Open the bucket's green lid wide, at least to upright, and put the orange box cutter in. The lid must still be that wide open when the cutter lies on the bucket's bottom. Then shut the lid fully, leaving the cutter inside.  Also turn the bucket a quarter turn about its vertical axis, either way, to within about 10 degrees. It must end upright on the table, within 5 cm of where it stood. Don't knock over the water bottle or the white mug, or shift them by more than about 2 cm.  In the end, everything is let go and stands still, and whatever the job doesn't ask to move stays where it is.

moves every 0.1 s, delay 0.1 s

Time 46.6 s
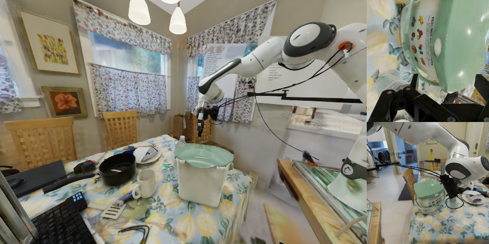C515 R525557398480574435482432429088e621455374

R509476508513500493500
R510494502508500494500
R510506500504501495500
R510511500503501496500
R508510501503501496500
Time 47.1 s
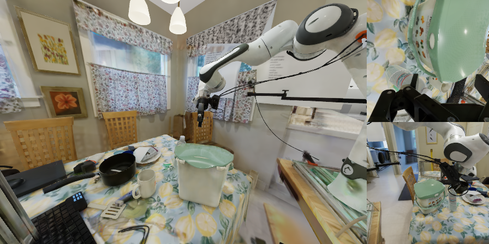C515 R525549400483580442481440423088e623448369

R506508501503501497500
R503505501503501498500
R501503501503501499500
hold
hold
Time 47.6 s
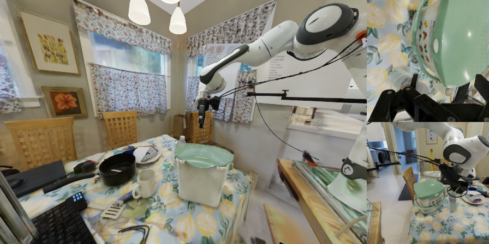C515 R527551400485582444479442421088e623448368

hold
hold
hold
hold
hold
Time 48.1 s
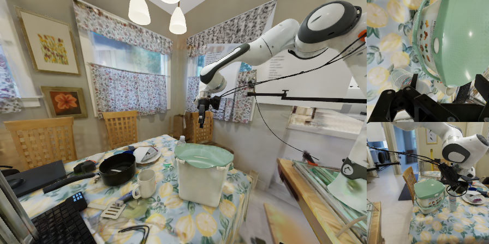C515 R527550400485582445478443421088e623447368

hold
hold
hold
hold
hold
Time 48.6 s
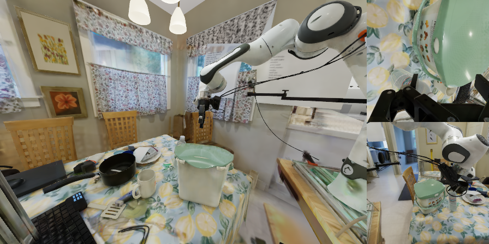C515 R527551400485582445478443421088e623447368

hold
hold
hold
hold
hold
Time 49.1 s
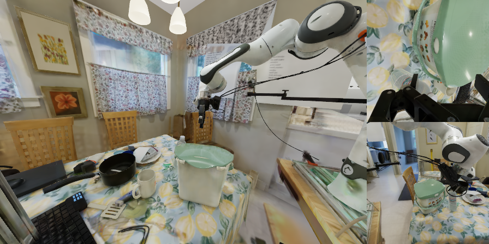C515 R527551400485582445478443421088e623447368

done
